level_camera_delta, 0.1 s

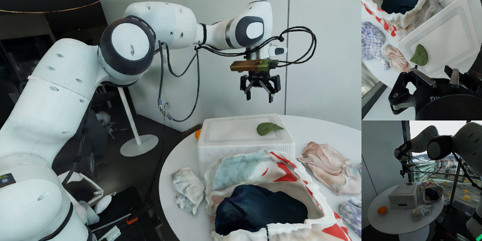R 271 279 695, 0 100 0, -66 0 75, 88. Camera 556, -8 40 92, 98 20 0

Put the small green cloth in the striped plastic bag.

R498529499499499500499
